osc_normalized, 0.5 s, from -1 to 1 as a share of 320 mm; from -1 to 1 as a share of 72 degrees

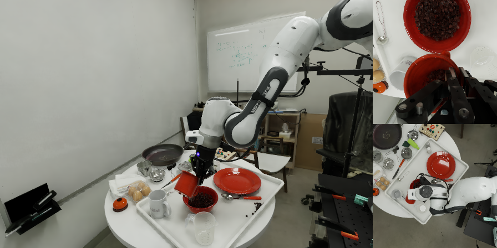R 622 149 193, 22 10 -97, -92 35 -17, 10. Camera 316 720 617, 50 -82 -27, -86 -51 -5

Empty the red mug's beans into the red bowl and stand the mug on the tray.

[-0.001, 0.001, 0.000, 0.000, 0.000, 0.000, 0.99]
